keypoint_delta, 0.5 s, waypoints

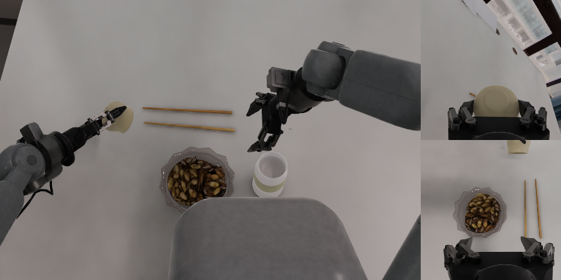R 86 1147 544, -42 91 1, 0 -1 100, 88. L -231 1233 636, 55 46 70, 65 -76 -1, 76. Camera 1373, 0 91 42, 100 0 0

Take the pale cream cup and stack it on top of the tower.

R473514554421445498425445507 L541506504484430499594393498
